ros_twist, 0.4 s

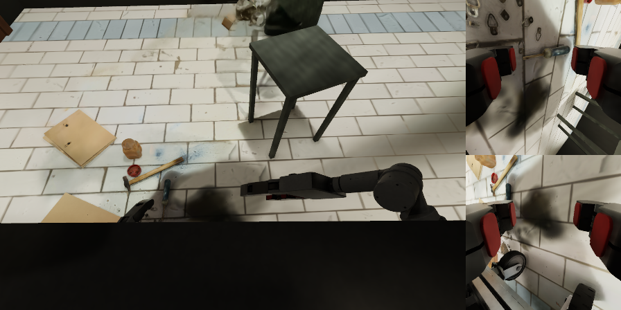R 427 -94 191, 21 61 -76, 8 -79 -61, 106. L 371 322 78, 72 -13 -68, 70 9 71, 106. Base. Camera 136 -2 968, 51 0 -86, -1 -100 0

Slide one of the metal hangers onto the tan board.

right_twist: {linear: {x: 0.000, y: 0.000, z: -0.003}, angular: {x: 0.00, y: 0.00, z: 0.00}}
right_gripper: {position: 0.106}
left_twist: {linear: {x: 0.000, y: 0.018, z: -0.002}, angular: {x: 0.00, y: 0.00, z: 0.00}}
left_gripper: {position: 0.106}
cmd_vel: {linear: {x: 0.000, y: 0.000}, angular: {z: 0.000}}
